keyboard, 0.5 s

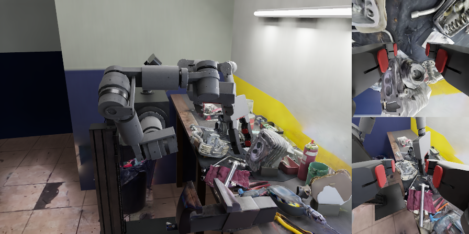R 179 405 1202, 20 58 79, 97 0 -24, 106. L 372 682 1366, 23 94 -25, 73 0 68, 101. Base. Head 0 45. Camera 724, 0 34 94, 100 0 0

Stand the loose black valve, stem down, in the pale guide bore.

L> d7 r11 w31 k1 e6 l2 z5
